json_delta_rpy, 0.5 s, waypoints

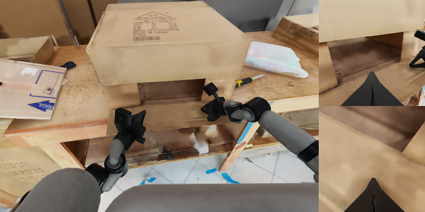R 551 -134 21, 60 44 -67, 60 -80 1, 0. L 432 117 132, 88 -47 8, -47 -88 -1, 0. Base. Camera 64 59 541, 70 1 -71, 0 -100 -1

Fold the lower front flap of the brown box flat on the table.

{"right": {"position": {"x": -15.1, "y": -14.4, "z": 7.2}, "rotation": {"roll": 1.0, "pitch": 0.0, "yaw": 0.2}}, "left": {"position": {"x": 31.9, "y": -13.9, "z": -15.2}, "rotation": {"roll": -1.9, "pitch": -1.6, "yaw": 2.5}}, "base": {"forward": 0.0, "left": 0.0, "turn_left": 0.2}}
